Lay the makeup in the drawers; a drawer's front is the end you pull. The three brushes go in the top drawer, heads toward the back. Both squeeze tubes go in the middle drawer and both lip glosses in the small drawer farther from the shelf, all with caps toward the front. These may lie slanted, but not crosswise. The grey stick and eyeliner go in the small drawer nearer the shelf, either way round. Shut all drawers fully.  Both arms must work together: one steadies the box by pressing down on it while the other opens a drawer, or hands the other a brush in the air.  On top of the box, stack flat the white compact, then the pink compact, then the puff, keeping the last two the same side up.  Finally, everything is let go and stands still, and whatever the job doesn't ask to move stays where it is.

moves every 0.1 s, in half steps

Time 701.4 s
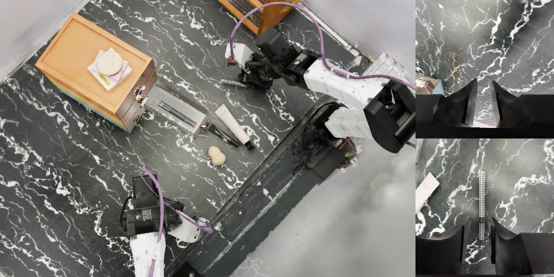C577 R524806358438578511519502598030 L465796271511598514470517406022

R499516504
R499514504
R499514504
R497512506
R497512506
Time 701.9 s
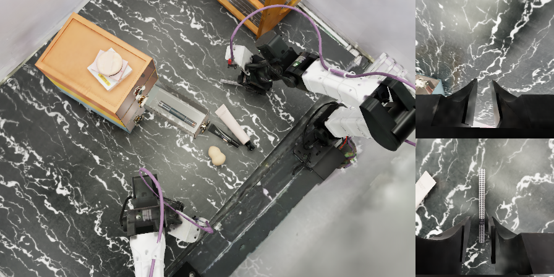C577 R525810358438578511519502598030 L465796271511598514470517406022

R497514506
R496516504
R496514504
R497514506
R496514507
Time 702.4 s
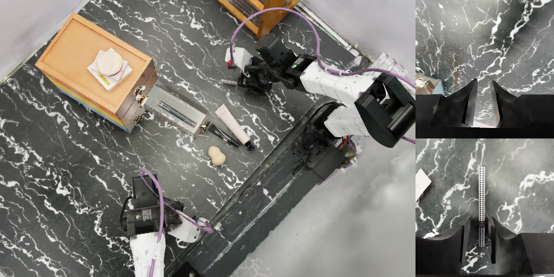C577 R525813358438578510519502598030 L465796271511598514470517406022

R494512506
R496514504
R496514504
R499516504
R500500500500500500500
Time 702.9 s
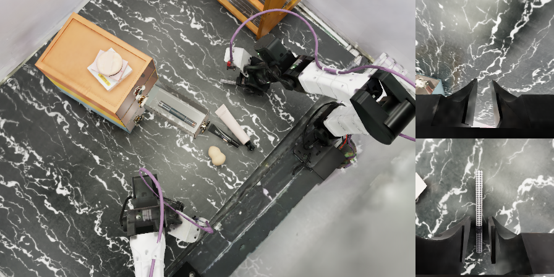C577 R523814359436576512519500598030 L465796271511598514470517406022

R500500500500500500500
R503498497
R503498497
R503498497499500499470
R503500497499500499470
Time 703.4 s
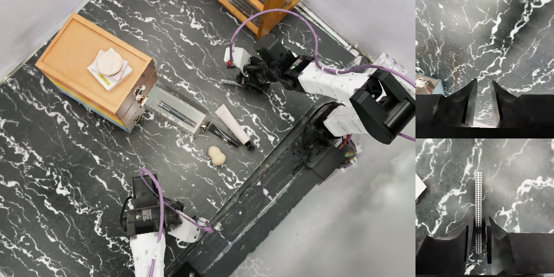C577 R523814359436576512519500598015 L465796271511598514470517406022

R503500497499500499480
R503500497499500499492
R503498497499500499492
R503500497499500499492
R503500497
hold
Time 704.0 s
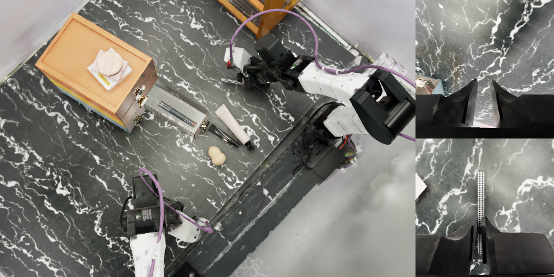C577 R523814359436576512518500598009 L465796271511598514470517406022

hold
hold
hold
hold
R500474500
R500450500497502497492
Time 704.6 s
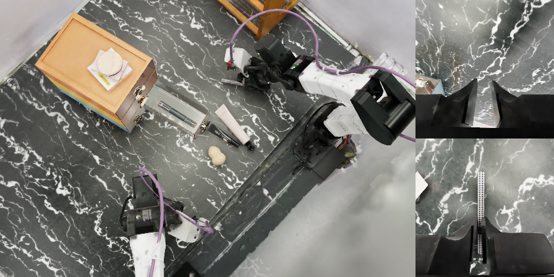C577 R524813358437577511518501598009 L465796271511598514470517406022

R500426503
R494408508501502499492
R480404500500508497492
R470408487497514494492
R449424474497520494492
